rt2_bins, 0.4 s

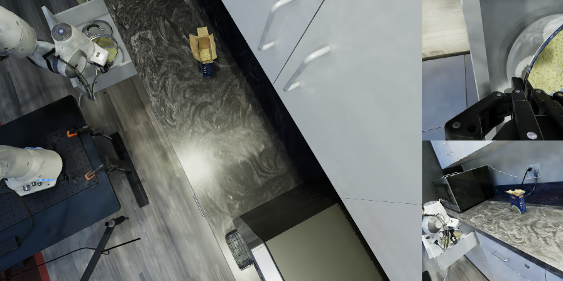R 408 357 -97, 8 19 -98, 15 97 20, 7. Camera 577 -409 897, 10 18 -98, 88 -48 0

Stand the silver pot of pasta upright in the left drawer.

0 128 127 133 128 129 128 185
